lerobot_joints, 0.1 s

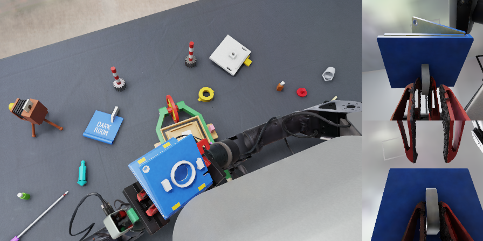R joints 0 151 -66 122 -46 25, 268 38 312, -15 74 66, -97 -25 6, 10. L joints 14 144 -72 56 -77 3, 256 88 278, 8 -46 88, -97 -22 -2, 23. Camera 169 79 783, 37 -16 -91, -40 -92 0
{"right_j1.pos": 0.4, "right_j2.pos": 150.9, "right_j3.pos": -65.8, "right_j4.pos": 122.4, "right_j5.pos": -45.9, "right_j6.pos": 24.5, "right_grip.pos": 10, "left_j1.pos": 14.4, "left_j2.pos": 143.8, "left_j3.pos": -72.4, "left_j4.pos": 55.9, "left_j5.pos": -77.4, "left_j6.pos": 3.3, "left_grip.pos": 24}

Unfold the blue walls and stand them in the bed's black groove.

{"right_j1.pos": 1.4, "right_j2.pos": 153.1, "right_j3.pos": -67.4, "right_j4.pos": 123.1, "right_j5.pos": -49.0, "right_j6.pos": 20.6, "right_grip.pos": 0, "left_j1.pos": 14.4, "left_j2.pos": 143.8, "left_j3.pos": -72.4, "left_j4.pos": 55.9, "left_j5.pos": -77.4, "left_j6.pos": 3.3, "left_grip.pos": 23}
